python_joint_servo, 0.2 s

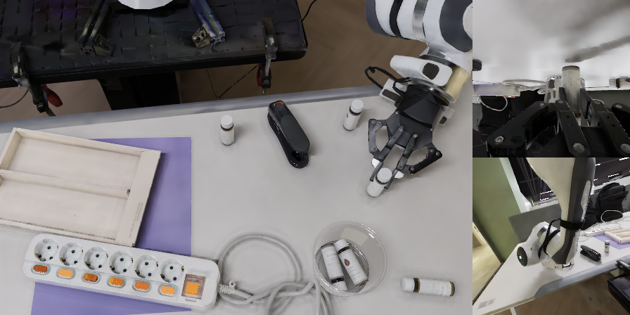R joints 77 56 -21 -101 -54 123 146, 467 368 50, 68 -57 -46, 64 77 0, 23. Camera 763 73 788, -45 6 -89, 14 99 0
arm.servo_j([1.352, 0.978, -0.368, -1.770, -0.938, 2.142, 2.546])
arm.gripper.move(0.023)

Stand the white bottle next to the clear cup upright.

arm.servo_j([1.345, 1.001, -0.366, -1.752, -0.934, 2.151, 2.556])
arm.gripper.move(0.000)
